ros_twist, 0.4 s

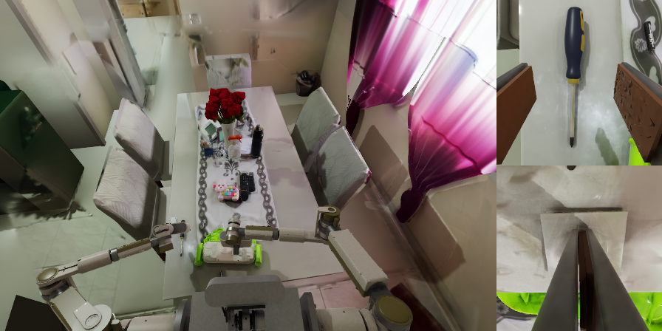R 399 36 69, 0 -1 -100, 5 100 -1, 0. L 488 336 129, 41 4 -91, 10 -100 0, 53. Camera -73 -2 1302, 64 -2 -77, -4 -100 0

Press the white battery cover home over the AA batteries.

right_twist: {linear: {x: 0.001, y: -0.001, z: -0.008}, angular: {x: 0.00, y: 0.00, z: 0.00}}
right_gripper: {position: 0.000}
left_twist: {linear: {x: 0.000, y: 0.000, z: 0.000}, angular: {x: 0.00, y: 0.00, z: 0.00}}
left_gripper: {position: 0.052}
